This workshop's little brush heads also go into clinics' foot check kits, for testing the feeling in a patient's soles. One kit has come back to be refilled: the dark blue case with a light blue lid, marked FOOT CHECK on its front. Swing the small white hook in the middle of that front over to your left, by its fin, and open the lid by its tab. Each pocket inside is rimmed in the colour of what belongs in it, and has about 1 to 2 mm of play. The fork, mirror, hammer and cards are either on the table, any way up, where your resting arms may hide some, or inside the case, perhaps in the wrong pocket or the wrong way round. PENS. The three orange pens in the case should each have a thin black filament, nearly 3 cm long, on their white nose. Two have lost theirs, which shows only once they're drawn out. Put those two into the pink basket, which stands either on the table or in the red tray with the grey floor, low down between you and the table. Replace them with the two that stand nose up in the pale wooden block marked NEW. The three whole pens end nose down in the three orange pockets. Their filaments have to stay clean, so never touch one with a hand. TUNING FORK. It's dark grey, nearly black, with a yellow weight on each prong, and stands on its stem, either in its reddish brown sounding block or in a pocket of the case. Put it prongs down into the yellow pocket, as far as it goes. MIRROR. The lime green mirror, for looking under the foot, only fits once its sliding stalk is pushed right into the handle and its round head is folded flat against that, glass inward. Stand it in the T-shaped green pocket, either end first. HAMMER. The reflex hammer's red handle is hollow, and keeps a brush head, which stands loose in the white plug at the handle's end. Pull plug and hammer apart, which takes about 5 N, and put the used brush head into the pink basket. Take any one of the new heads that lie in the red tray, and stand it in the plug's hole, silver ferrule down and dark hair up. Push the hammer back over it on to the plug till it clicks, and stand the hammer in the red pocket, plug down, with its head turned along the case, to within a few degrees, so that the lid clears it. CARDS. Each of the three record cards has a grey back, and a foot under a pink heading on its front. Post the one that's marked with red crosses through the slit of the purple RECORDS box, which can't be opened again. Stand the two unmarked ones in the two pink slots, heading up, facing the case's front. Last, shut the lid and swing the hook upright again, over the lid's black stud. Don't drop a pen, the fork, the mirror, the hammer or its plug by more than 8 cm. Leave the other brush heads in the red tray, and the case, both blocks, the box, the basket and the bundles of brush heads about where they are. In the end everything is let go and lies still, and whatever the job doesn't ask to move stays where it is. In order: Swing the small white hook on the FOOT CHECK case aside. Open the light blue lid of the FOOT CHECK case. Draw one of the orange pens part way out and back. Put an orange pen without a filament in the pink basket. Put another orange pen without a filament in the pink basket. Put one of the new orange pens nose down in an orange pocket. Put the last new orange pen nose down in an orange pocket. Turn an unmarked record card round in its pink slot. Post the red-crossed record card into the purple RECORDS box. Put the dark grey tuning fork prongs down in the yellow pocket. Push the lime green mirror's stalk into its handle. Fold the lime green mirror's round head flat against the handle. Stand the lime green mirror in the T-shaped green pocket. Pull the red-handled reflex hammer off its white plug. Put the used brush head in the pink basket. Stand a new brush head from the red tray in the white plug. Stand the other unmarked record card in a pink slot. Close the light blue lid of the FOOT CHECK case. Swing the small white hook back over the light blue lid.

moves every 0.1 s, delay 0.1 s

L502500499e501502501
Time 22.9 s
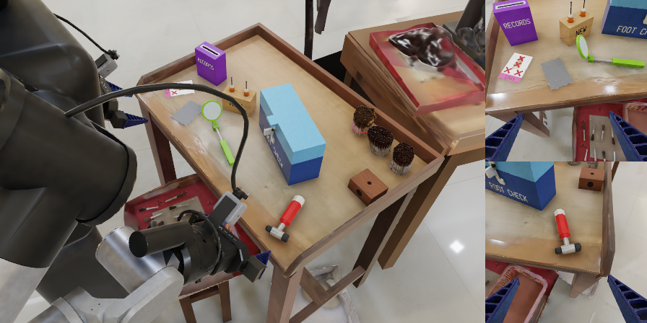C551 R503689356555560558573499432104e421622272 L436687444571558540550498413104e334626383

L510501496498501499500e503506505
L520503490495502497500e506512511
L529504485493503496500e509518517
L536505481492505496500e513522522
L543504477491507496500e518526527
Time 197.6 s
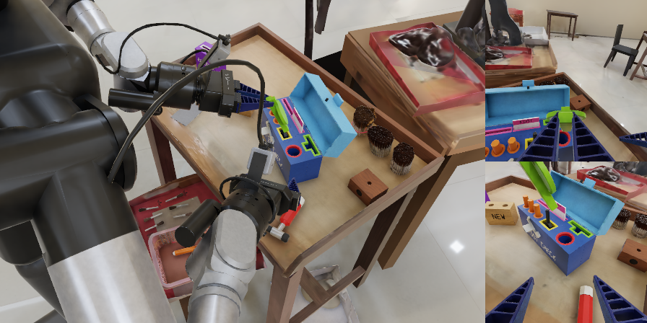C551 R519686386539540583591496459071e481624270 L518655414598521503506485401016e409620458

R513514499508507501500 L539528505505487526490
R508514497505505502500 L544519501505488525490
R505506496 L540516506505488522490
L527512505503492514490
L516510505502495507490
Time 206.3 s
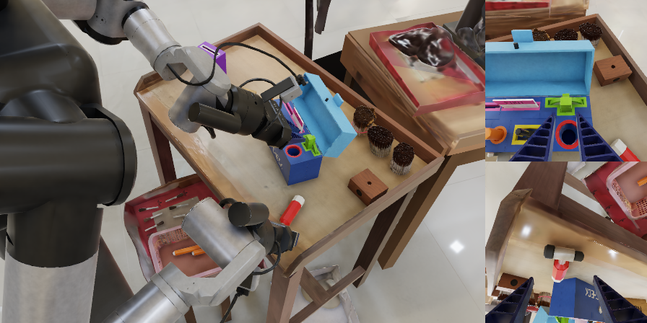C551 R516702366530585544412506547071e445643285 L533682415576560525531500405027e436616441

R503508502502509507500e513502500
R502504503500503503500
R500501503
R500499502
hold
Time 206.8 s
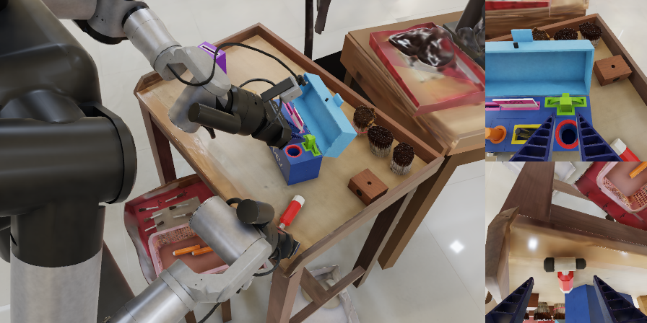C551 R516705366528586542416500554071e447645287 L533682415576560525531500405027e436616441

hold
R500499502
R501499502
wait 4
R501509503
R502519507
R503521508
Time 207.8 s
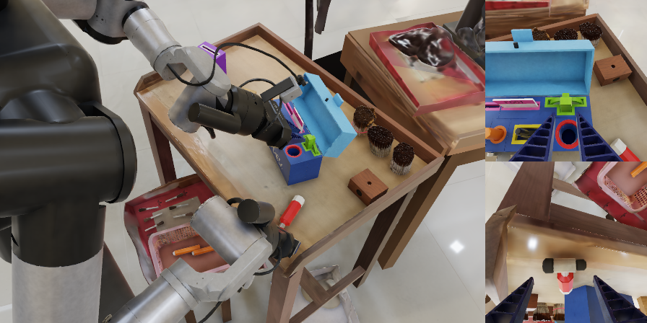C551 R517708367528586543416500554071e448645288 L533682415576560525531500405027e436616441

R505517509e515501500
R504509505500499500460e513499497
R501503501500499500460
R500500500500500500460
R501500499500500500460
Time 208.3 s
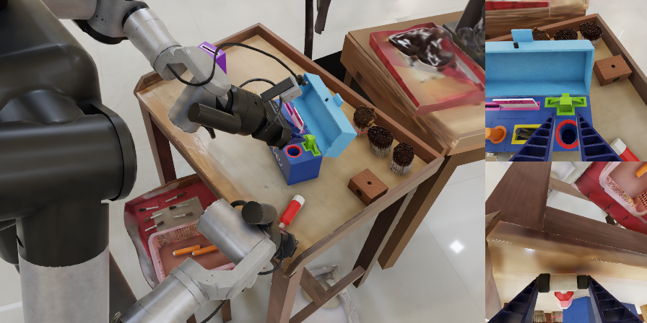C551 R518712370527586543416500554056e451646289 L533682415576560525531500405027e436616441

R501500499500500500460
R501500499500500500460
hold
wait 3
R501495501 L485499504499509501517
R502490502 L471498508498517501517
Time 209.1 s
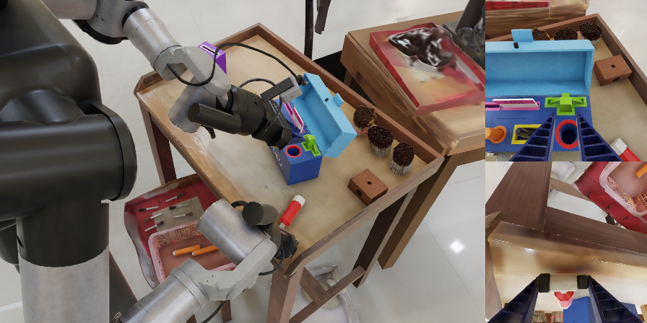C551 R518712369527586543415500553056e453645288 L531681415577560520526499403034e431615445

R502482504500493496490 L452511514498526501510
R501478504499486492490 L441522511497534499500
R497482506497476487490 L434533517498534498500
R494488508495470484490 L436535515497533497500
R493491510495469482490 L442536516497530495500
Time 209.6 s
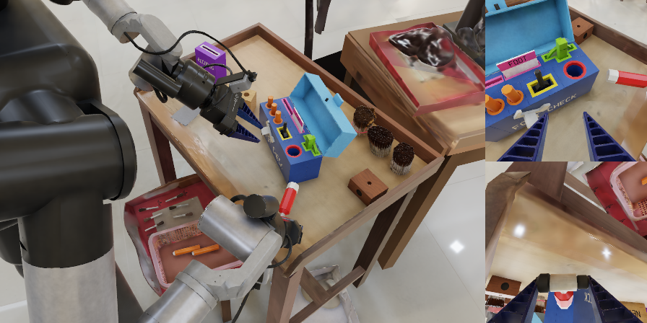C551 R518704371528584547405518524056e459642282 L503691421577557472469495405043e406611465

R495494509498482489490e518488487 L464523516499517496500
R494494509498482490490e520487488 L465524517498516496500
R496495506498486492490 L476513508498514496500
R495493509498482489490 L465524517498515496500
R491491513497473483490 L458522514497523491500
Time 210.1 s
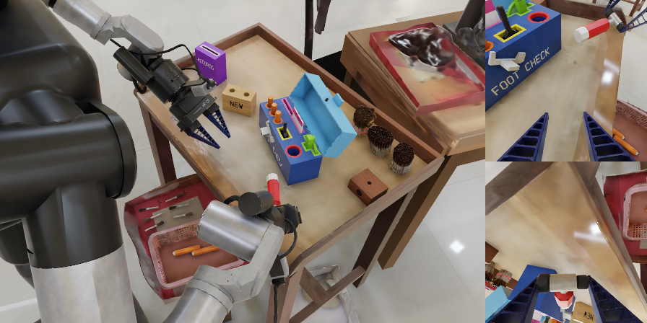C551 R517701375528580553408539489056e470635276 L485701425567548443437497423043e391620464

R490488516497469480490 L462524519497516493500
R488488517497469480490 L476517515498510495500
R487488517498470480490 L490508507499504498500
R487488518498470479490 L499504505
R486488518498471478490
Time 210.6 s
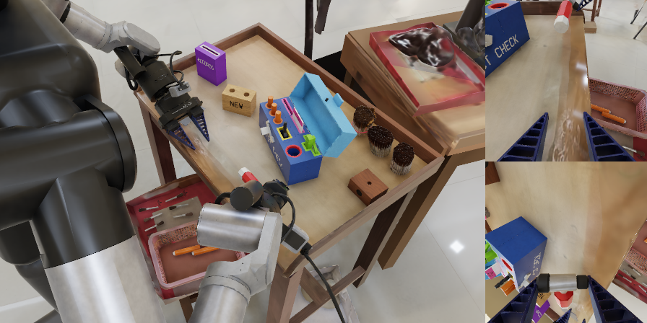C551 R512695383525573564449566444056e482627273 L473708430559541430424499435043e392628459

R485487519498471478490
R483488519499471477490
R483488520499471477490
R481489520499472477490
R482487521500472476490
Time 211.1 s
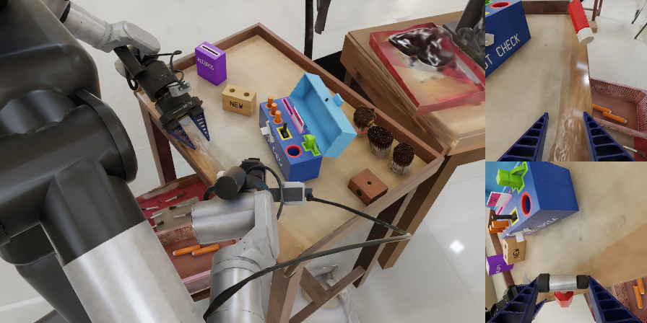C551 R505689392519565573514572432056e493622277 L473708430559541431424500435043e392628459

R480489522500472476490
R480489523501473475490
R478489524502473475490
R476490524501473476490
R475491527502474475490
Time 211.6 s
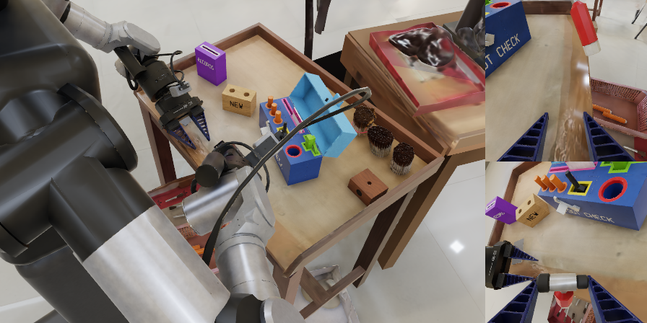C551 R496684403509558581574551456056e501621286 L474708430559541431424500435043e392628459

R475492529503474474490
R473496532502475474490
R473498535503475474490
R472502536503478478490
R476506535502483481490
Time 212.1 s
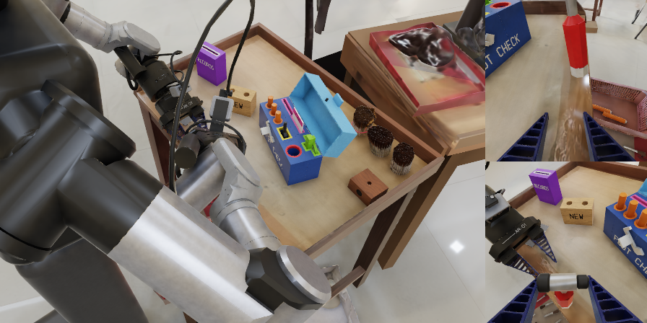C551 R483682420497552586599510498056e507624300 L474708430559541431424500435043e392628459

R484509523501490489490
R493512510501496496490
R498509502
R497504499e502499503
R498501499e503497502
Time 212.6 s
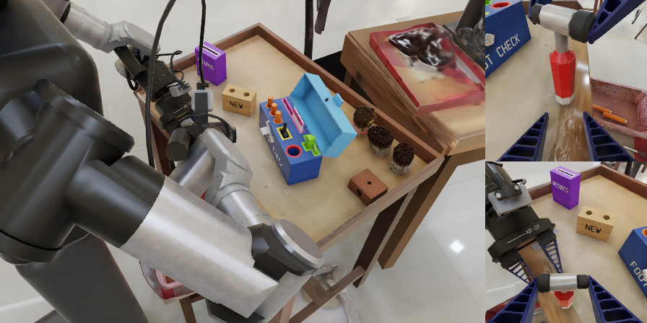C551 R479685426494550586600500506056e507627309 L474708430559541431424500435043e392628459

hold
hold
hold
hold
hold
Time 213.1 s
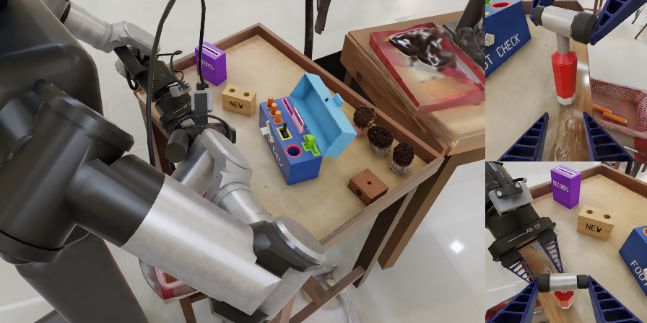C551 R479685426494551586600500507056e507627309 L474708430559541431424500435043e393628458

R498503499 L505504492
R498505498501499500490 L511508485
R499507498 L511509483
R501507498 L509509487
R500505499 L507508489
R500503499 L507507490
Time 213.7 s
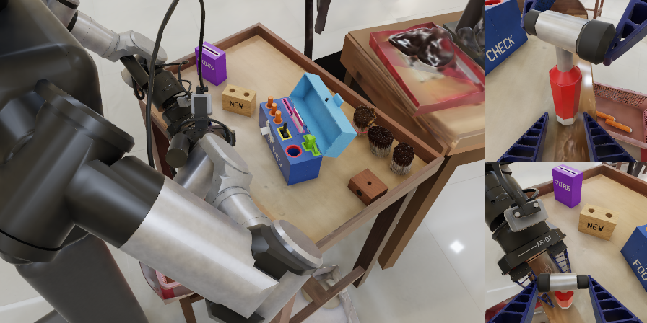C551 R478687426494550587600500508056e507627308 L479711423559541431424499435043e397631455

L503504495500501500460
L500502498500501500460
L499501500500501500471
L499501500501500500475
L499501500501500500475
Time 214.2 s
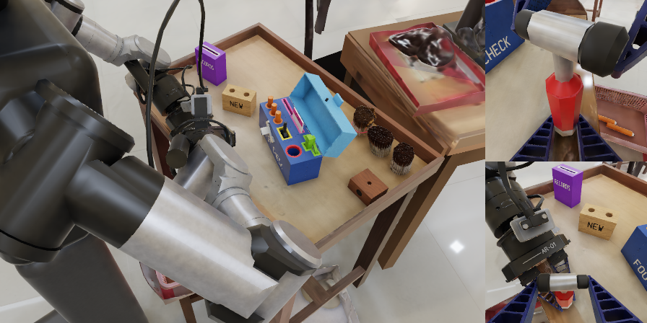C551 R478687426494550587600499508056e506628308 L480712422559541430424500435026e399632454

L499500500500500500475
hold
hold
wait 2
R500498500
R500496500
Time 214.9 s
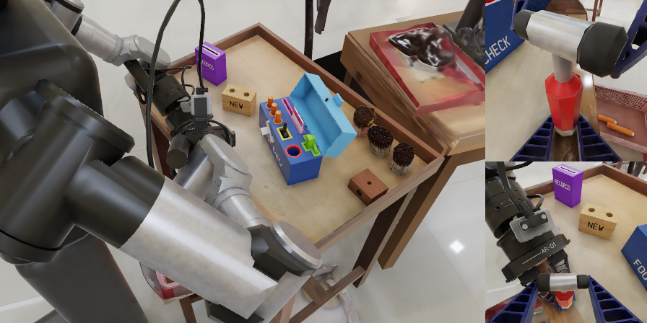C551 R478687426494550586600500507056e507627308 L480712421559541430424500435026e398632454

R500492501
R500489502
R500484503 L499501502
R499480505 L499502503
R498474506503498500490 L498504503
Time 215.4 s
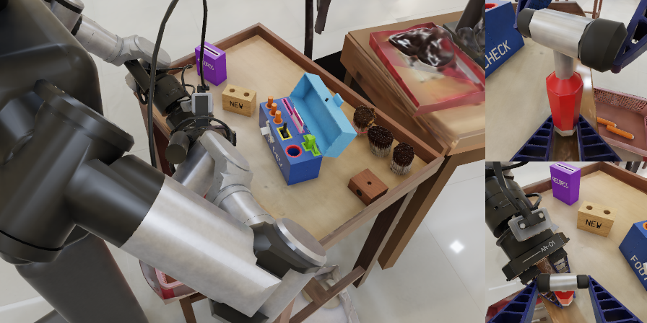C551 R479686424495552585600500506056e508625308 L481710420559539429423500436026e398632454

R497469507504498500490 L497507504
R495463509505498499490 L495509505
R495462510505498499490 L494509504
R505474495 L499500498
R509474488
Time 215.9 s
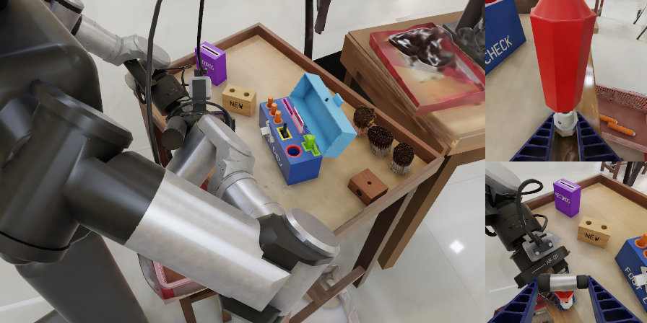C551 R479673424494550586600500507056e512619305 L480712422559541430424500435025e398632454

R519482473501501499490
R527489463
R530495458501502500490
R528494460
R520495470501501500490 L499500500500500500515
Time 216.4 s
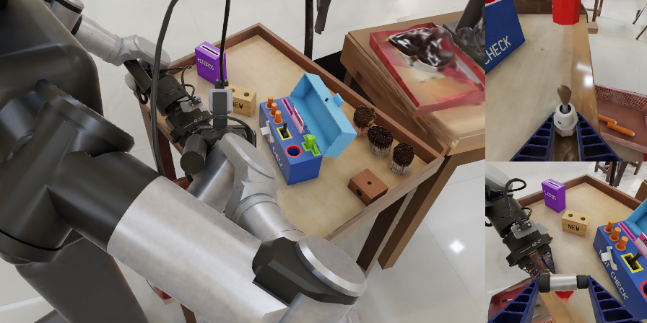C551 R492669406496549587600501505056e513606290 L480712422559541430424500435025e398631455

R515496480 L500500500500500500515
R506496492 L496493506500500500513
R502497498 L493486511
R500497502 L494480512
R500497502 L497476507
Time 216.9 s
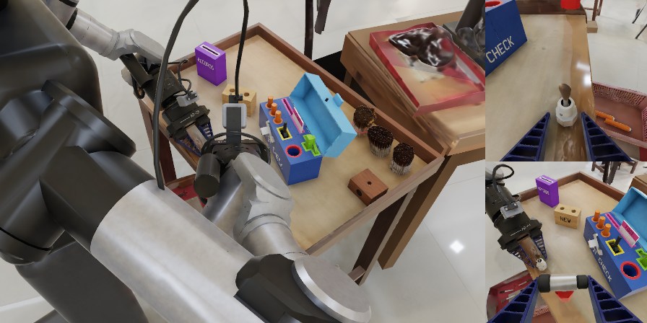C551 R496669400496550587600501504056e511600283 L477708425559541431424499435039e395628458

R500497502 L498476504
R500497502 L497478501
R500497502 L498487499
R500498501 L501494498
L502498499
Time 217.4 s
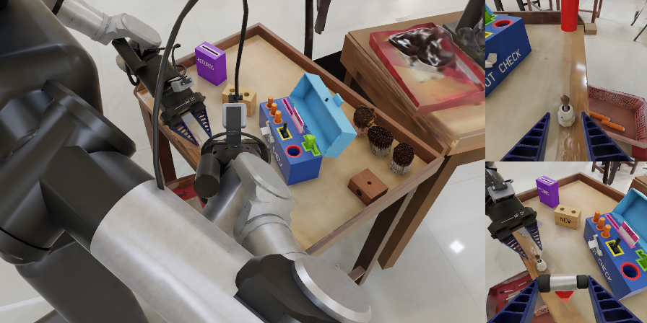C551 R496668401496549587600500504056e511600283 L476701426559541430424500435039e390623463

L502498500
hold
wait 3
L503502496500500500486
L507504491500500500486
L508506489500500500492
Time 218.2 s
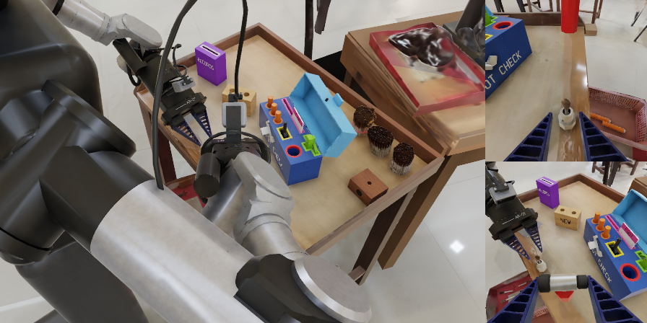C551 R496668401496549587600500504056e511600283 L478701425559541430424500435027e391623462

L508506490
L504504495500500500474
L501502498500500500474
L500501501501500500487
L500501500501500500494
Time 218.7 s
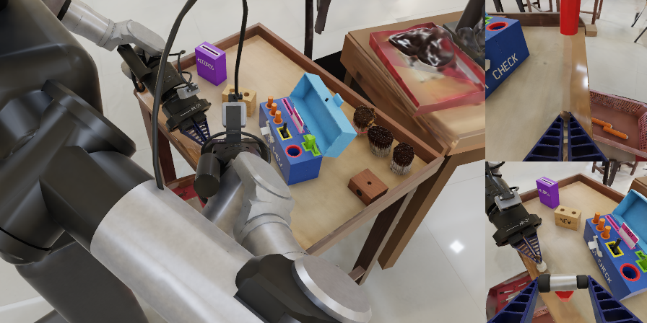C551 R496668401496549587600500504056e511600283 L480702422559541430424500435007e392625461

L500501500500500500494
L499501500500500500494
hold
hold
hold
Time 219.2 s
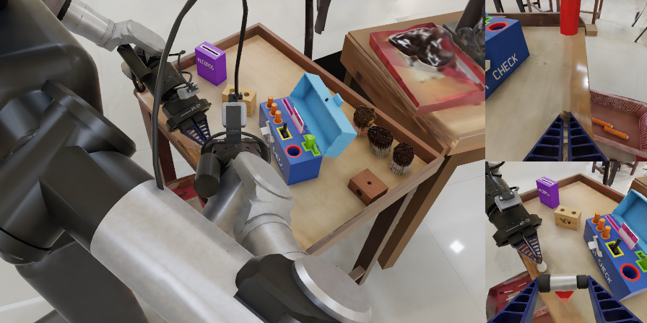C551 R496668401496549587600500504056e511600283 L480702422559541430424500435007e392624461

hold
L500497501
L501493501
L501489500
L502486499
L502486499
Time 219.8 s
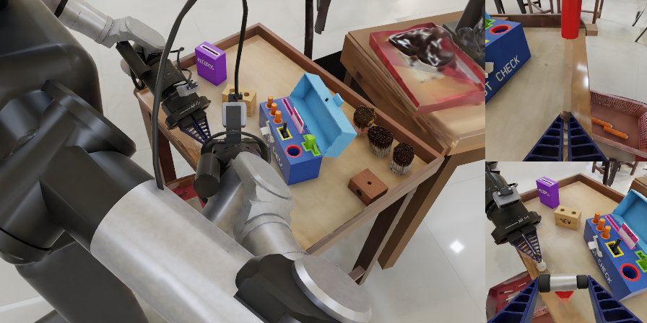C551 R496668401496549587600500504056e511600283 L480699423559541431424500435007e391622463

L502486499
L501481499
L500475499
L491485484
L482498469
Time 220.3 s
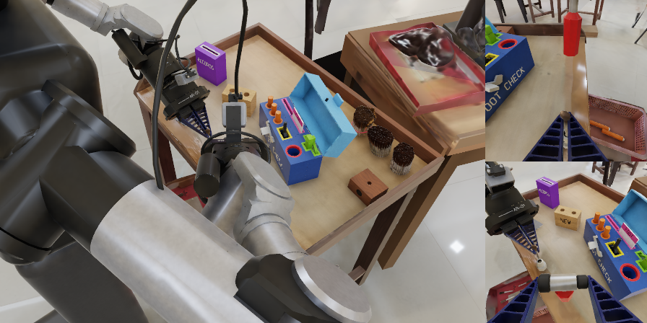C551 R496668401496549587600500504056e511600283 L479691422560541432424501434007e388619465

L476522459
L479538459
L482550460501497506494
L486553466504493512494
L489553466506488516494
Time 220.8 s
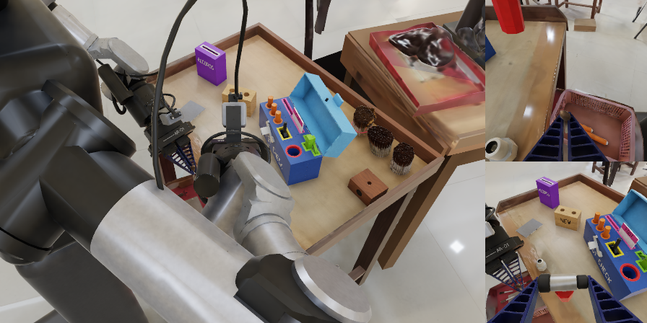C551 R496668401496549587600500504056e511600283 L469712403559549436428497431007e386627459

L489554466507485519494
L489554468508485519494
L490555471508485518494
L494557477508485515494
L499557484508486513494
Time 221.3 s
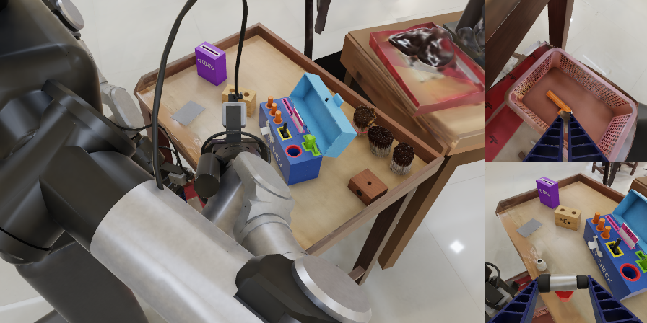C551 R496668401496549587600500504056e511600283 L465741388554575462454488412007e397637448

L501547492505490509494
L503536498503495505494
L503527503502497502494
L505519501
L503510501500499500528
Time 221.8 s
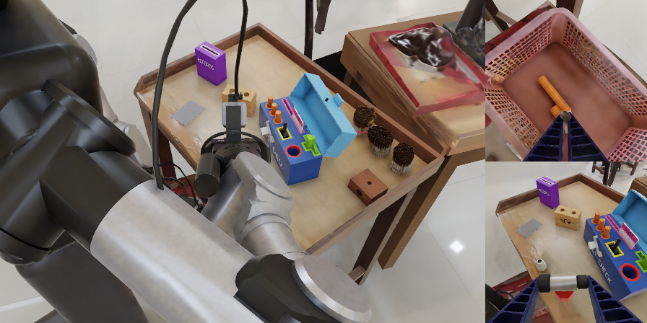C551 R496668401496549587600500504056e511600283 L466759386551581471464490407007e404645433

L502502501499499500528
L502499500499500500520
L501500500
hold
hold
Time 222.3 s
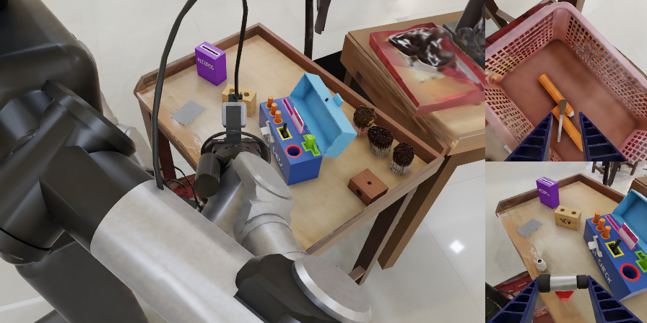C551 R496668401496549587600500504056e511600283 L466759386551581471464490407033e404645433

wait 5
L502486500
L504473499
L501471499
L497475497
L496487499
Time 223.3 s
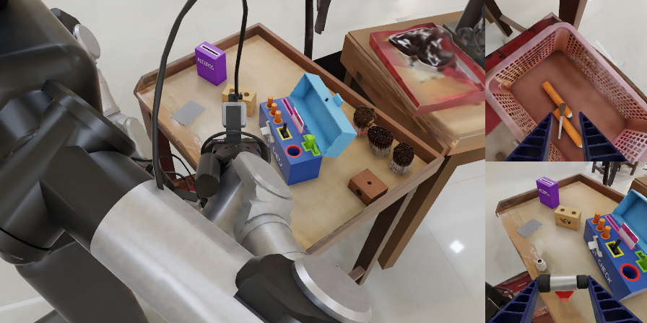C551 R496668401496549587600500504056e511600283 L467749386551581471465489407033e405642439

L498495499
L498500501
L498500501
hold
hold
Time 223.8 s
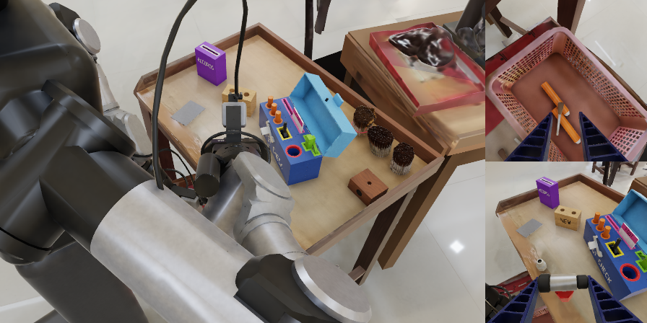C551 R496668401496549587600500504056e511600283 L467748386551581471464489407033e405640441

hold
hold
hold
L499500500500498500500e497501500
L495499500498494500500e487504500
L489497501497489500500e472508499
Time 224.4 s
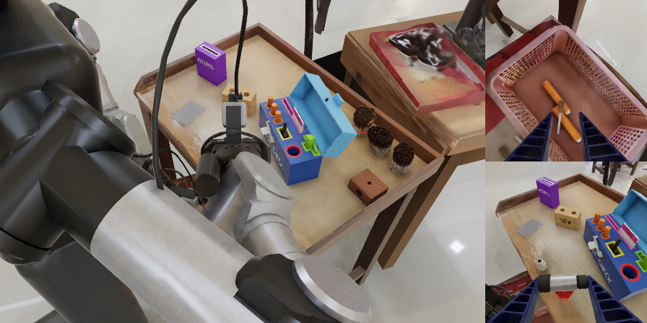C551 R496668401496549587600500504056e511600283 L466748386552581472467489406033e401641441

L485495508497484500500e460510498
L481493516497480500500e451510496
L477493528500477501500e444507494
L472493539502476501500e442503491
L468493548504476501500e443498490
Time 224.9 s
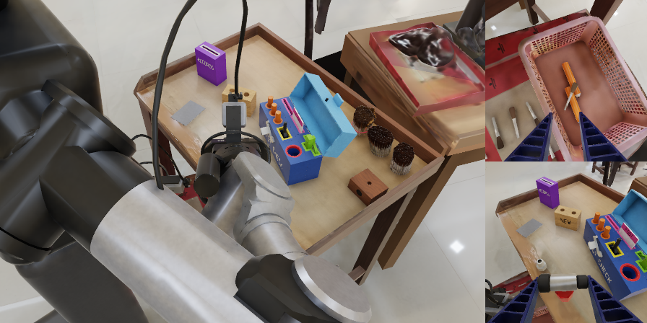C551 R496668401496549587600500504056e511600283 L456745398559580491500488401033e379644439

L464493554507478502500e448494490
L465492549507482502500e456492490
L470493540506486502500e466491492
L480495526504491502500e480494495
L492497510502496500500e492498498
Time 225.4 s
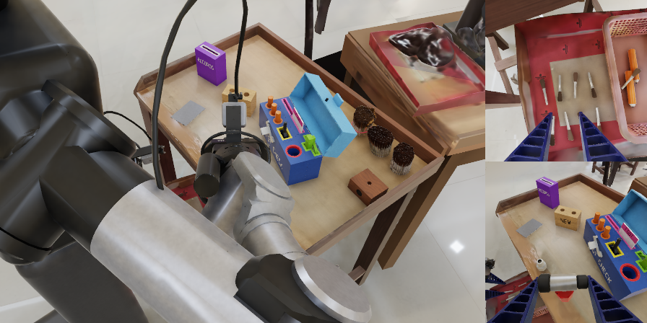C551 R496668401496549587600500504056e511600283 L440742419555582516529500404033e360641435

L499499502
hold
hold
hold
L501514502500500501489
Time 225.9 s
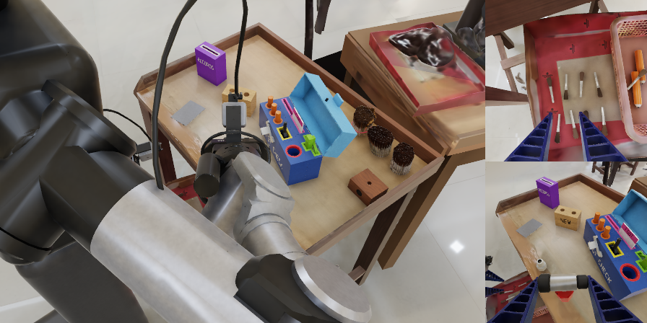C551 R496668401496549587600500504056e511600283 L440741420555582517529500404033e360642433

L503528502500500501489
L508539503500500500493
L511545505
L510536507
L508526507
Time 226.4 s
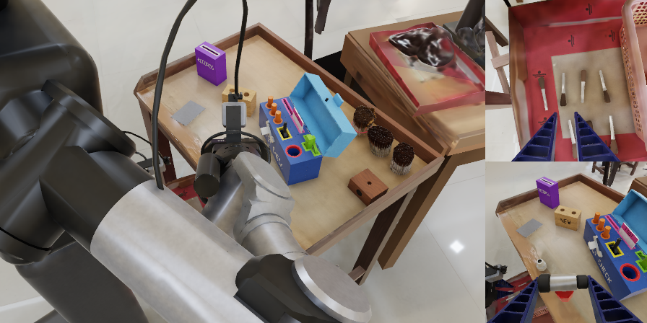C551 R496668401496549587600500504056e511600283 L444759420555582516529499404022e367647427

L505513505
L502504503
hold
hold
hold
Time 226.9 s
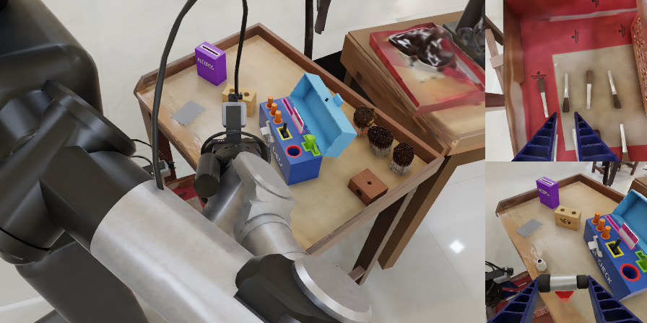C551 R496668401496549587600500504056e511600283 L445762422555582517529500404022e373650424

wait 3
L505507501500501500500
L510514503500503500500
L511515505
L509514506
L505511503
L501508503
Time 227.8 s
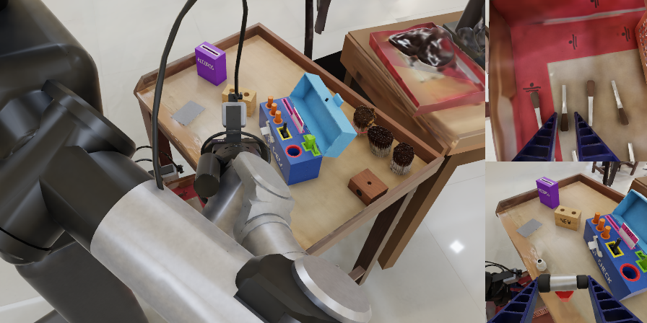C551 R496668401496549587600500504056e511600283 L450768423556582515527500404022e379652421

L499504502501500500478
L500501501501500500478
L498501499500500501490
L498501500
hold
